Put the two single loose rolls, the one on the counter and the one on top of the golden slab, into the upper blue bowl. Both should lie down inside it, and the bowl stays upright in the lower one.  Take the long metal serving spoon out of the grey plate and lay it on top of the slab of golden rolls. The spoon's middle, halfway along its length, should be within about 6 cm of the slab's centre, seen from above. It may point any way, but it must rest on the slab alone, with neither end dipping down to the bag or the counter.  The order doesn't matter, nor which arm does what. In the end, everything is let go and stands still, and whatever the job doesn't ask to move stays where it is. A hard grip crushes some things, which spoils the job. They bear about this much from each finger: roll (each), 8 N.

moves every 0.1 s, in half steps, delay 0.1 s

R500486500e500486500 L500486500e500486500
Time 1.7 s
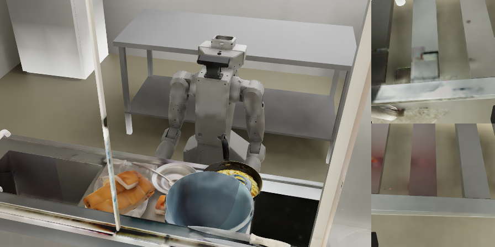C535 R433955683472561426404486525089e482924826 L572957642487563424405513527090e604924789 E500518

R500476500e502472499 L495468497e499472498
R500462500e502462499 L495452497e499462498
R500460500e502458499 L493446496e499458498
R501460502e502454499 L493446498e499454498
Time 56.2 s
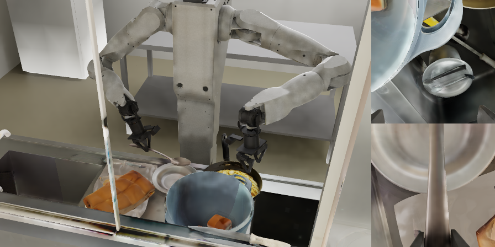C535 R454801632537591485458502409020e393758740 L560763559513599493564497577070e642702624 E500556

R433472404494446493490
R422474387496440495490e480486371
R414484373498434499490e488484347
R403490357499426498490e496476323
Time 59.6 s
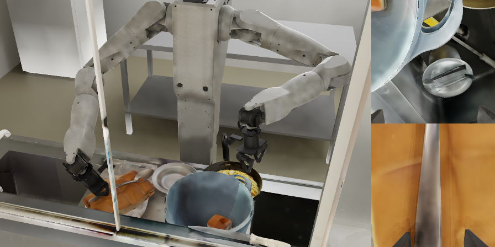C535 R415809576535589529563501422040e394733665 L560763559513599493564497577070e642702624 E500556

R486396516e433438527
R463406552e409430559
R439424584
R427446610e404446610
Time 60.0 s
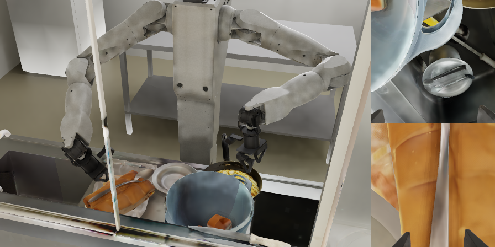C535 R414793581536589529564499423040e384724671 L560763559513599493564497577070e642702624 E500556

R428468626e410446621
R441476608e429450601
R455474583e446456580
R470480542e469472544
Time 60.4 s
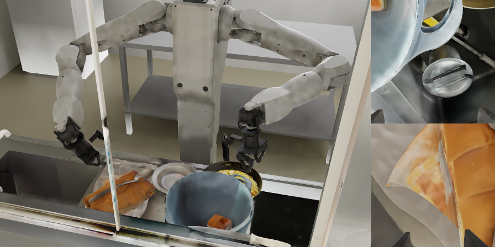C535 R404788599535589530563501423040e371717687 L560763559513599493564497577070e642702624 E500556

R486488508
R505498495
R510502497
R510502497
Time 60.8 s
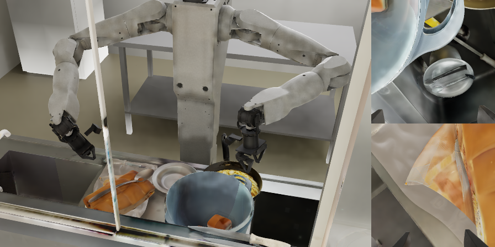C535 R400786603535589529562501421040e368713693 L560763559513599493565497576070e642702624 E500556

R505502496
R503502497
hold
hold
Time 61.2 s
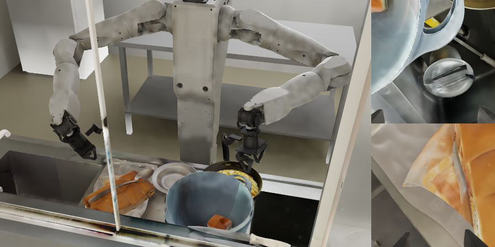C535 R401786603535589529562501422040e368713692 L560763559513599493565497576070e642702624 E500556

hold
hold
R500504500
hold
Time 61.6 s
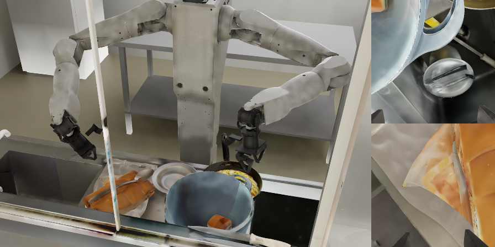C535 R401786603535589529562501422040e368713692 L560763559513599493565497576070e642702624 E500556

hold
hold
hold
hold
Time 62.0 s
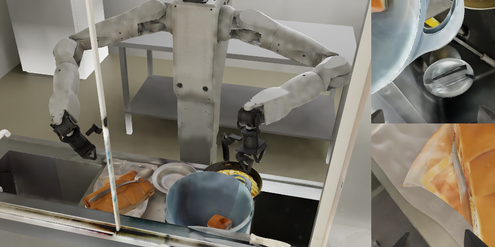C535 R401786603535589529562501422040e368713692 L560763559513599493565497576070e642702624 E500556

hold
hold
hold
hold
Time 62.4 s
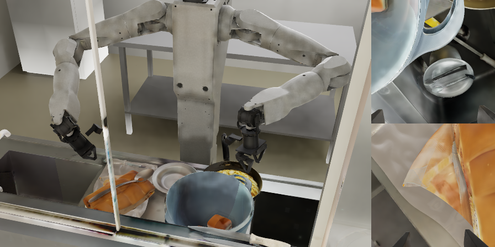C535 R401786603535589529562501422040e368713692 L560763559513599493565497576070e642702624 E500556

R500504500
done
